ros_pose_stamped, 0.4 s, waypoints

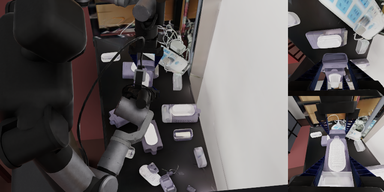R 315 153 112, 21 80 -57, 97 -26 0, 75. L 347 259 109, -3 -20 -98, 97 -25 2, 75. Camera 196 -628 1325, 8 52 -85, 99 -16 0
right_pose: {position: {x: 0.3155, y: 0.1531, z: 0.1119}, orientation: {x: -0.701, y: -0.539, z: -0.369, w: 0.285}}
right_gripper: {position: 0.0748}
left_pose: {position: {x: 0.3469, y: 0.2593, z: 0.1091}, orientation: {x: 0.788, y: 0.607, z: -0.073, w: 0.070}}
left_gripper: {position: 0.0753}

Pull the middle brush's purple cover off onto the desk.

right_pose: {position: {x: 0.3154, y: 0.1514, z: 0.1102}, orientation: {x: -0.702, y: -0.540, z: -0.368, w: 0.284}}
right_gripper: {position: 0.0345}
left_pose: {position: {x: 0.2096, y: 0.3020, z: 0.0949}, orientation: {x: 0.748, y: 0.657, z: -0.065, w: 0.067}}
left_gripper: {position: 0.0343}
